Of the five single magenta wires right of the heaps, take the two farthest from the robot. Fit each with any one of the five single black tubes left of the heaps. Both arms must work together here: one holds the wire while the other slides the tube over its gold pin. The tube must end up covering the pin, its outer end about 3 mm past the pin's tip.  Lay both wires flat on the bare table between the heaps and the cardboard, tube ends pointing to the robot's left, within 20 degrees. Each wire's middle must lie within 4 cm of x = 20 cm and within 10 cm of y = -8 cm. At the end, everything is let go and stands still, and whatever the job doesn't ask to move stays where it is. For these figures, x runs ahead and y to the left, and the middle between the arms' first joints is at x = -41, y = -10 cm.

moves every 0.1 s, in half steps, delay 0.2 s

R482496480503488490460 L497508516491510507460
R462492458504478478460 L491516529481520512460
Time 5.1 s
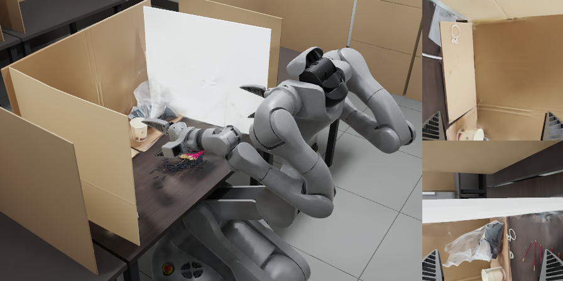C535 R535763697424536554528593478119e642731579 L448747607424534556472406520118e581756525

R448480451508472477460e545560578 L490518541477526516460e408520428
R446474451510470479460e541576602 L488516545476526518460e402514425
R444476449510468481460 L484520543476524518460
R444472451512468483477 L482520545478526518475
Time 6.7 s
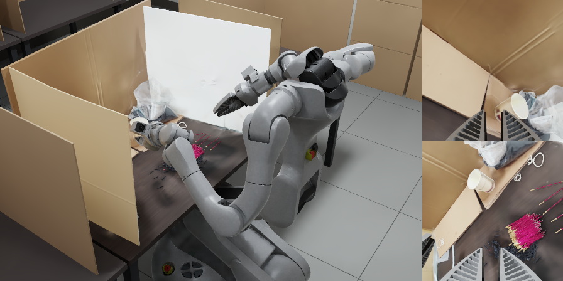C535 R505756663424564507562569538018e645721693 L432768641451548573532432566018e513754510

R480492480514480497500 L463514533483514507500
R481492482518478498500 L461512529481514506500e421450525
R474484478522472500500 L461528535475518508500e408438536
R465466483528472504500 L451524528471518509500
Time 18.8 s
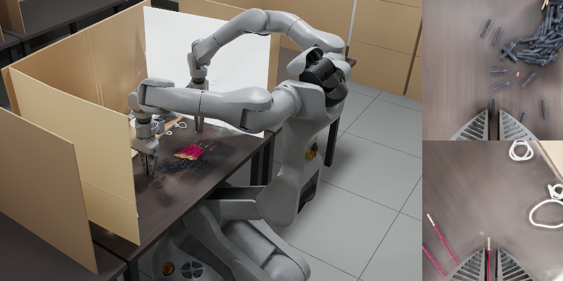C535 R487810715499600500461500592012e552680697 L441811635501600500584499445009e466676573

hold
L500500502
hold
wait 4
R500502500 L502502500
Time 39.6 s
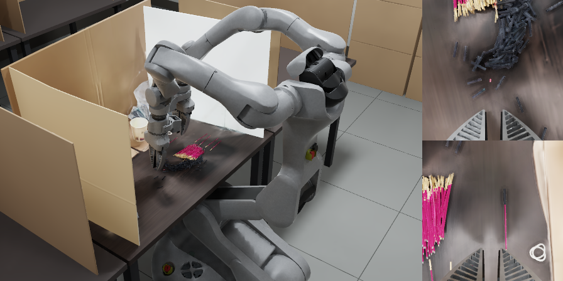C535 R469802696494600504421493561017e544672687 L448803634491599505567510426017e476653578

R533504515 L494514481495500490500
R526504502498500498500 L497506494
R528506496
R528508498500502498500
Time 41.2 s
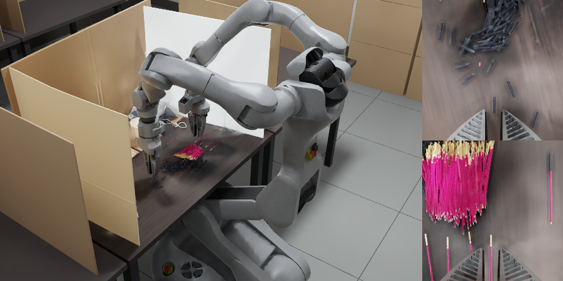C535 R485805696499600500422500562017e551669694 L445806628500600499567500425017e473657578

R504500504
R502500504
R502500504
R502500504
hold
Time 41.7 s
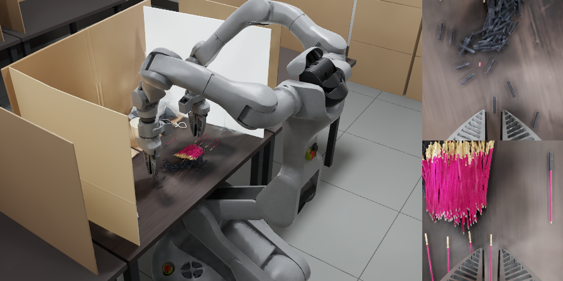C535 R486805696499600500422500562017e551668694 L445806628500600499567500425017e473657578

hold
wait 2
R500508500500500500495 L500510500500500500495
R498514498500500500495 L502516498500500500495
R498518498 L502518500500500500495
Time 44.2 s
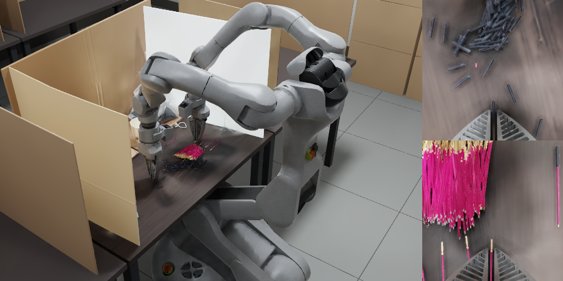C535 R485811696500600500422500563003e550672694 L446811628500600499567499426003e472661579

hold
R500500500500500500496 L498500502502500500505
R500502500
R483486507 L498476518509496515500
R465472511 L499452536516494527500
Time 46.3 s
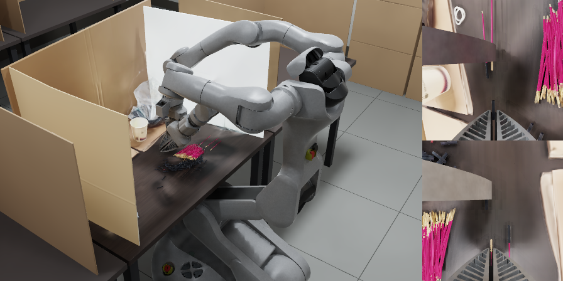C535 R460807686494599492419500559001e540687684 L450806669443576531558564450003e479676597

R495500490 L501500512
R495500490 L503506506502498502500
R495500490 L504506504
R497502492 L504506504e513496513
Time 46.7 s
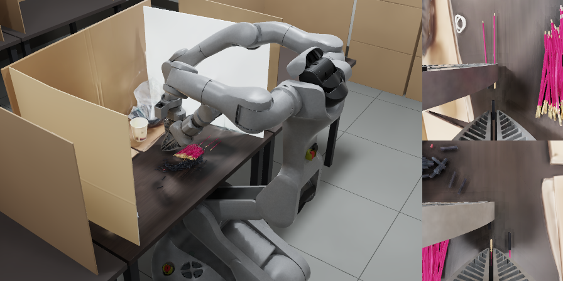C535 R459808684494599492419500559001e539688683 L451806672441574532556566451003e483677601

R497500492 L503504506e515494513
R497500492 L501498508502500502500
R497500492
R499500494 L498502496
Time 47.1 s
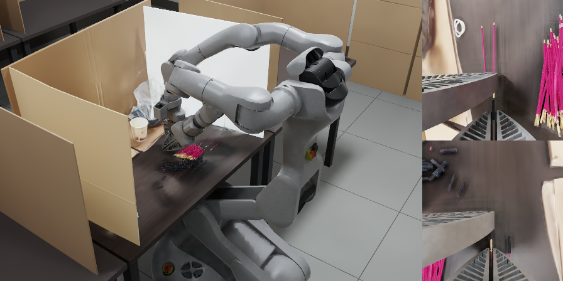C535 R458808683494599492419500559001e539689683 L452807674440573533556567451003e485678602

R499498494 L498502496
R498498496 L498502496
R498498496 L498502496
L498502498
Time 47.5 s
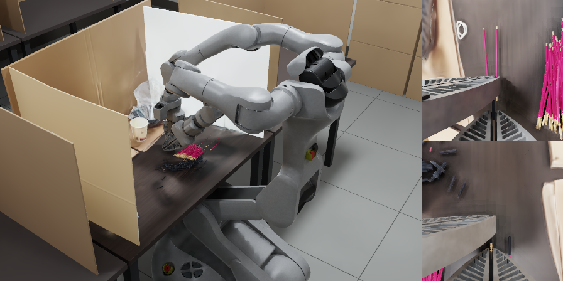C535 R458808683494599491419500559001e539689682 L452807674440573533556568452003e485678603

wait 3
L496500496
L495500492
L495498492
L496496496
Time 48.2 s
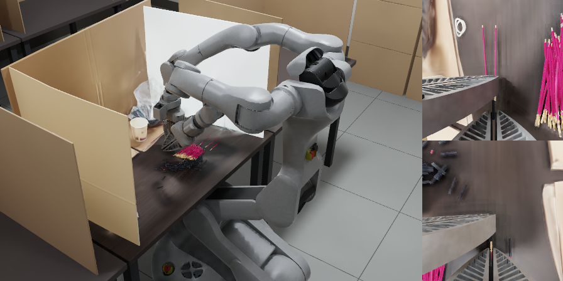C535 R458808683494599491419501559001e539689682 L452807673440573533556567452003e485678603

L498496502
L498500502
L498504502
L498504502
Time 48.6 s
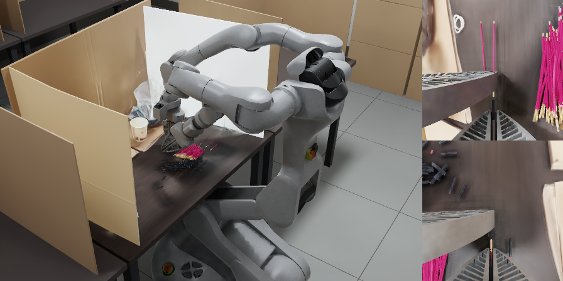C535 R458808683494599491419501559001e539689682 L451808672440573533556567452003e484678602

hold
hold
hold
hold
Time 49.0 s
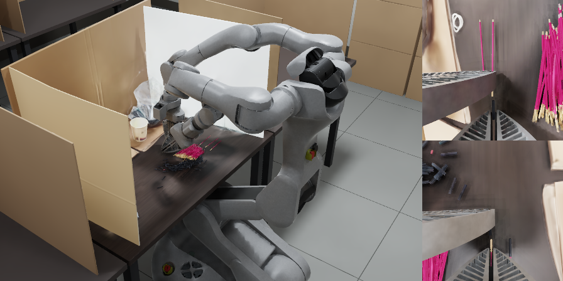C535 R458808683494599491419501559001e539689682 L451808672440573533556567452003e484678602

hold
hold
L502500502
L502500504
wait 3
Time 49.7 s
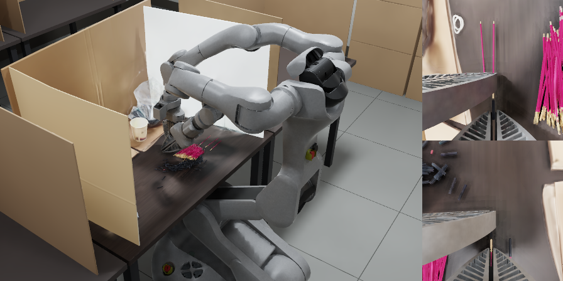C535 R458808683494599491419501559001e539689682 L451808673440573533556568452003e484678602

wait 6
L502500502
hold
hold
L502500500
L502500502
Le509494509
L502502502e511494509
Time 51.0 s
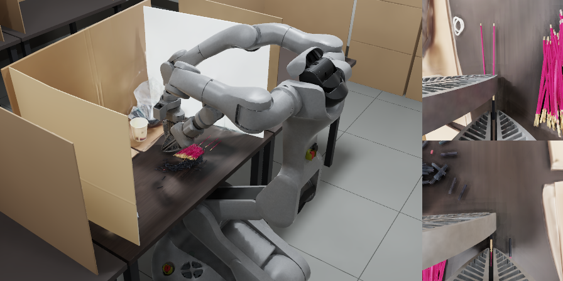C535 R458808683494599491419501559001e539689682 L451808673440573533556568452003e485678603

hold
hold
hold
hold
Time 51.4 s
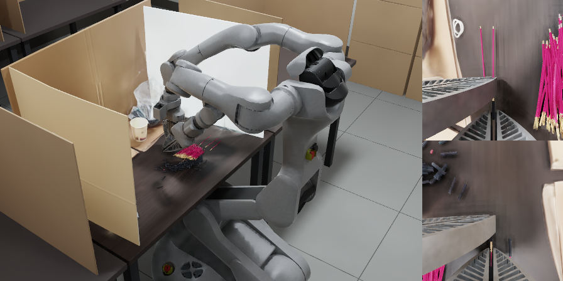C535 R458808683494599491419501559001e539689682 L452808674440573533556568452003e486678604

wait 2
L502500500
L502500502
L504500504
L504500504
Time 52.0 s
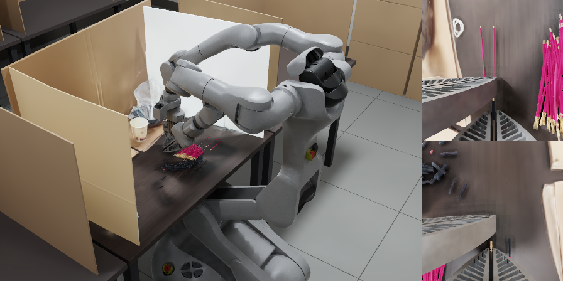C535 R458808683494599491419501559001e539689682 L452808674440573533556568452003e486678604

R500500500500498502514 L504500502
R500500500500498502509
hold
hold
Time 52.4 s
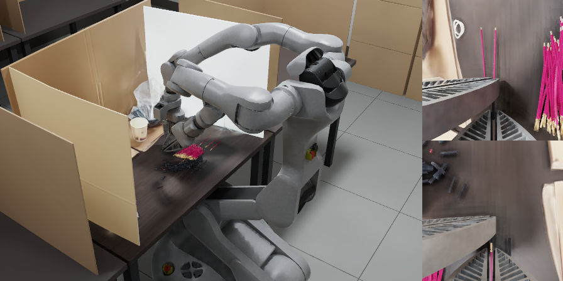C535 R458808683494599491419500559008e539689682 L452808674440573533556568452003e487678604

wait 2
R506502505
R509504511
R511504515
R511506515
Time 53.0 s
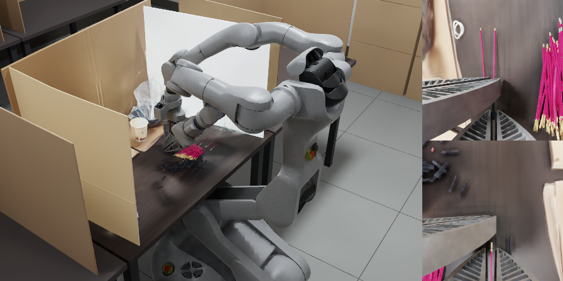C535 R458809683494599491419500558009e539688683 L452808674440573533556568452003e487678604

R507504513
R507504513
R509504515
R511506515
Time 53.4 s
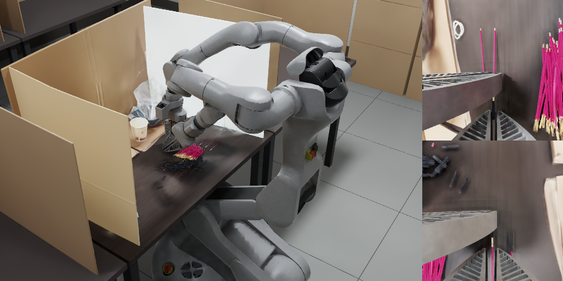C535 R459809684493599490419500558009e540688685 L452808674440573533556568452003e487678604

R509504515
R509504515 Le507494507
R505502510 Le507494507
R503502508 L498498504
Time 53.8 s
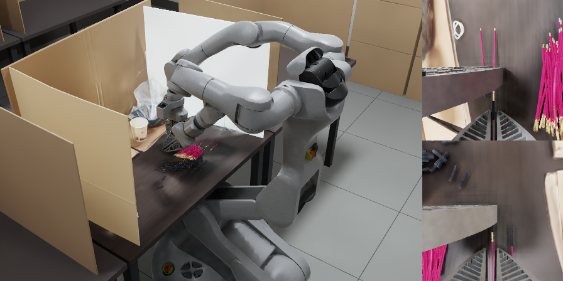C535 R461810686493599490419500558009e541688685 L453808674440573533556567452003e487678604

R503502506
R503502506
R503502506
R503502506502500498495
R502502504500500498495
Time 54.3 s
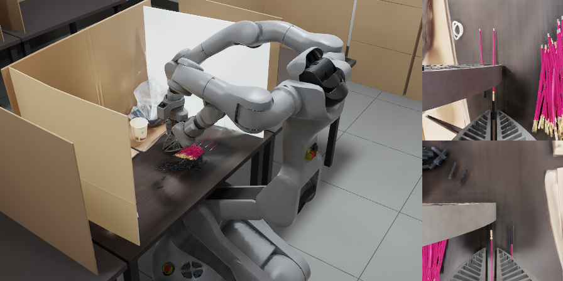C535 R461810686493599491419500558009e541688686 L453808674440573533556567452003e487677605

hold
hold
hold
hold
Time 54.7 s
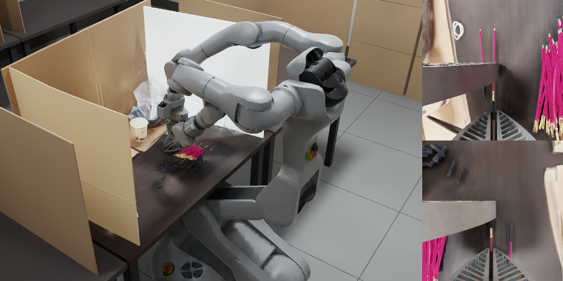C535 R461810687494599491419500558000e541688685 L453808674440573533556568452003e488677605

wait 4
L502500504500500500508
L503502510
L507502513
L509502513
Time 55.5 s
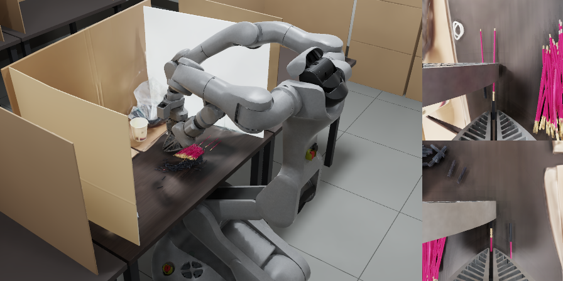C535 R461810687494599491419500558000e541688685 L453809675440573533556567452003e488677605

R500500496 L511502513
R501498494 L511500513
R499498494 L511500513
R499498494 L513500515
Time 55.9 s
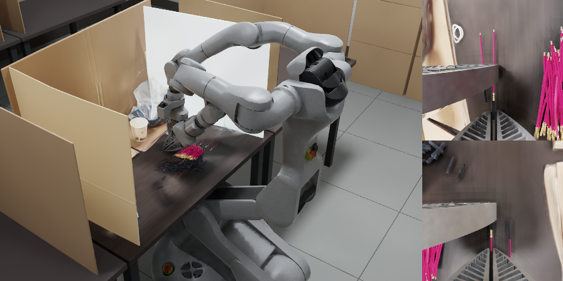C535 R461810688494599492419500558000e541688685 L453809676440573532556567452003e489678606

R499498494 L511500513
R499498494 L509500511
R499498494 L509500511
R499498494 L507500509
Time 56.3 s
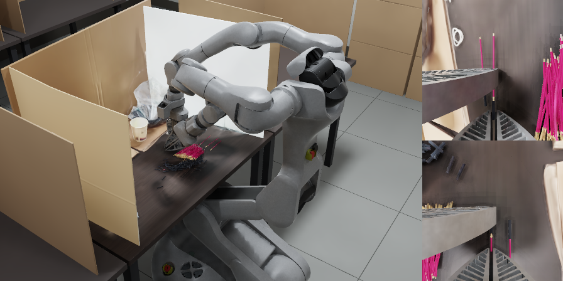C535 R461810688494599492419500558000e541688685 L454809677440573532556567452003e490678607

R499498494 L505498507
R498498496 L505498507
R498498496 L505498507
R498500496 L503500506
L502500504
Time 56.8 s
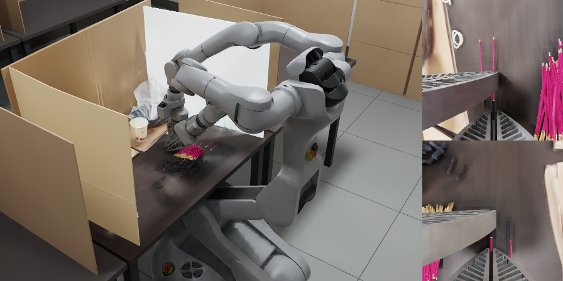C535 R461810687494599491419501558000e541688685 L455809677440573532556567452003e490679607

hold
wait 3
L500498502500500500514
L500498500500500500505
hold
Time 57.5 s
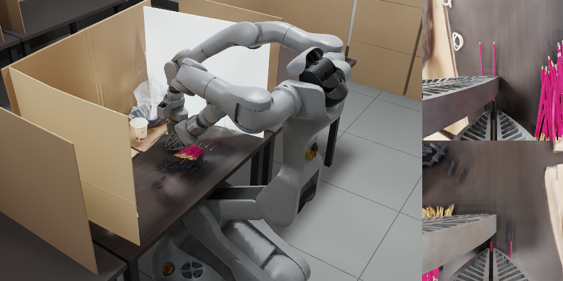C535 R461810687494599491419501558000e541688685 L455809678440573533556567452006e490679607

hold
hold
hold
hold
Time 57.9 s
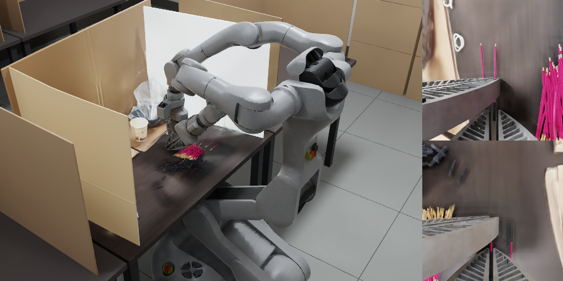C535 R461810687494599491419501558000e541688685 L455809678440573533556568452007e490678607

L502496496
L507490495
R500500502504500498500 L505480484
R500500502508500497500 L500476476
R500500504508500495500 L496478478
R501500506506500497500 L497486488
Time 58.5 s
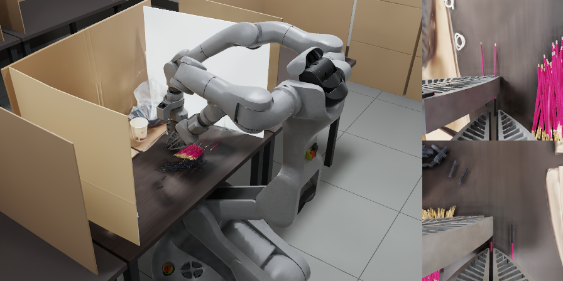C535 R461810686495600492419500558000e540688685 L456807676440573533556567452007e489677606

R501500506506502497500 L497488490500500502511
R503500506506502497500 L497488488500500500511
R501500506 L495490486498500500507
R503502508504500496500 L495492490e506482501
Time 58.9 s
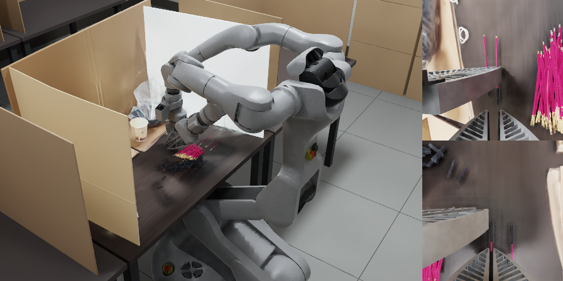C535 R461810686497600496419500558000e539689682 L456804673440573533556568452013e488674604

R503500508 L499494490e508482503
R500500502504500498500 L501492494
L499494492
R500500502504500496500 L495494490
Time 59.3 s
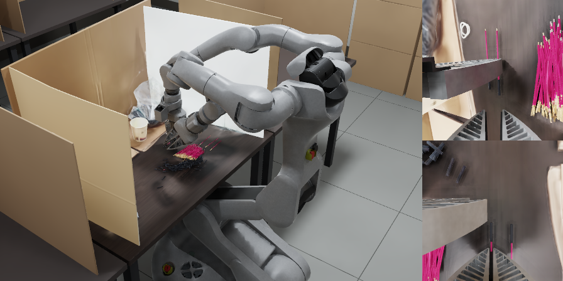C535 R461810687498600498419500558000e538690680 L455802671440573533556567451016e488671603

L497498492
L496500496
Le508492505
Le508492505
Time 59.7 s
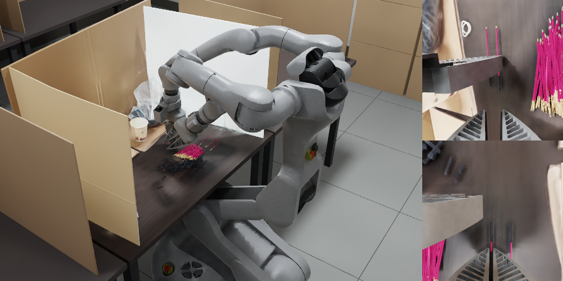C535 R461810687500600499419500558000e537691679 L455801670440573533556567451016e487670603

hold
hold
hold
hold
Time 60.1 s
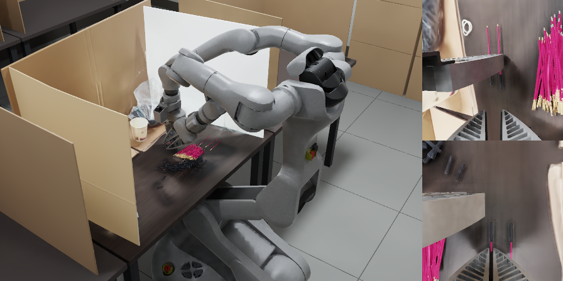C535 R461810687500600500419500558000e537691679 L455801670440573533556568452016e488669603

hold
R500500500500500500509 L498490482
R500500500500500500509 L491478465
R504472502500500500506 L483468462
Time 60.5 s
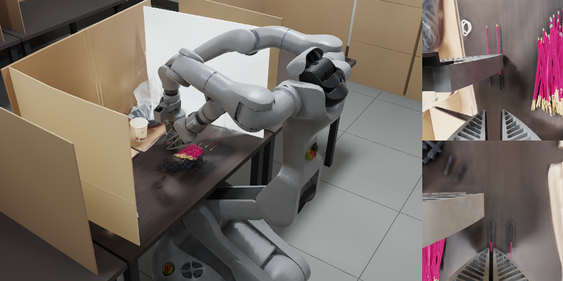C535 R461810687500600500419500558002e537691679 L455801669440573532556567451016e488668603

R509446507 L481466464
R513438515500500502511 L483470466
R513448515500500504511 L484474473e498464480
R511458511498500502506 L486478477e505466486
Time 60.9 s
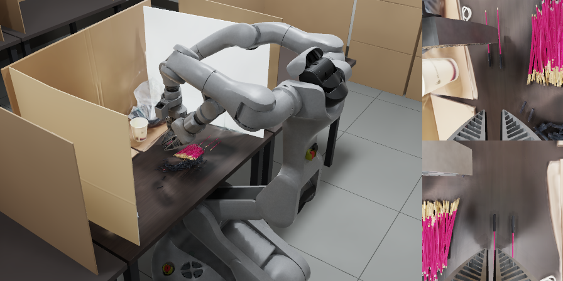C535 R463805688501600500419501558010e538685680 L453796662440574532556567451016e485663598

R504472504 L493484491
R506482505 L496492500
R512486505
R509486509
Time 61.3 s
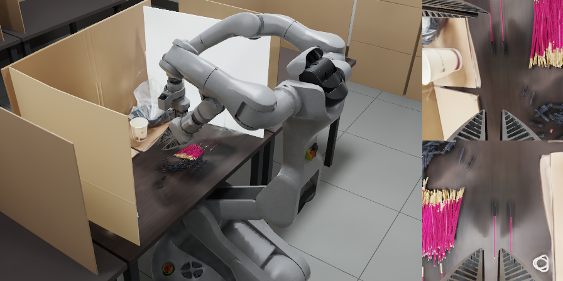C535 R466798691501600500419501558017e540677683 L451793658440573532556567451016e484658595

R507488509 Le515486509
R505490507 Le519484512
R506492505 L501494506
R504492504
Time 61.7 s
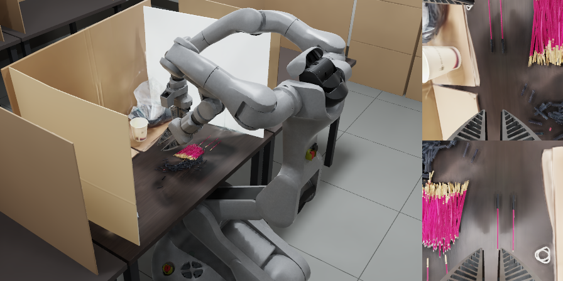C535 R468796693501600500419501558017e542674685 L451793657440573532556567451016e485657596

R504492504
R504494504
R504494502 Le519488512
R500496500 Le517488510
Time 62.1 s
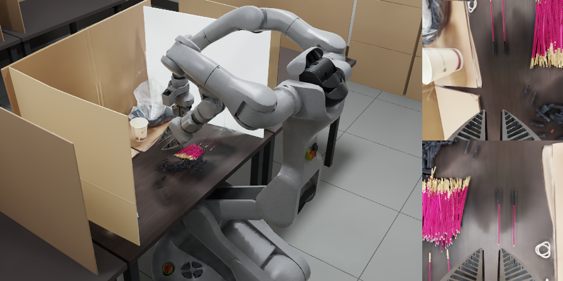C535 R470795694501600500419501558017e543673686 L451793658440573532556567451016e487656596

R498496500 L502498504
R496498500
R496498498
hold
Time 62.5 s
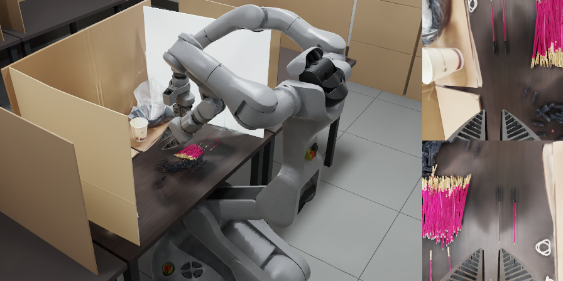C535 R470795694501600500419501558017e544672687 L451793658440573533556567451016e488655597

hold
hold
hold
hold
hold
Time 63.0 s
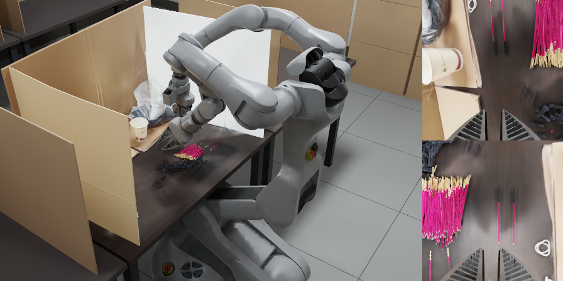C535 R470795694500600500419500558017e544672687 L451793658440573533556567451016e489655597

hold
hold
hold
hold
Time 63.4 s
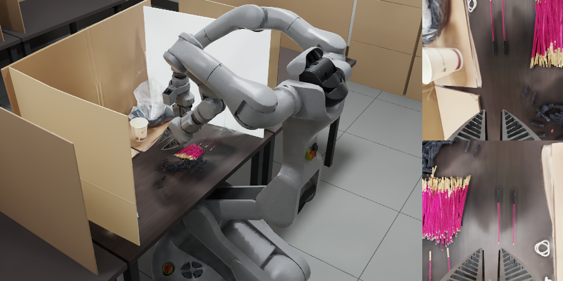C535 R470794694500600500419500558017e544672687 L451793658440573533556567451016e489655597

hold
hold
hold
hold
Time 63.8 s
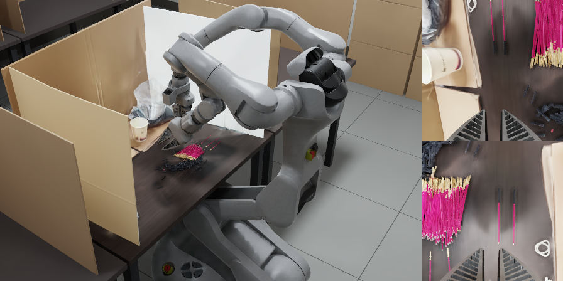C535 R470794694500600500419500558017e544672687 L451793658440573533556567451016e489655597

hold
hold
hold
hold
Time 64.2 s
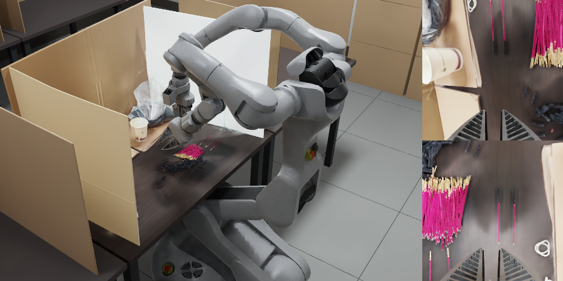C535 R470794694500600500419500558017e544672687 L451793658440573533556567451016e489655597

done
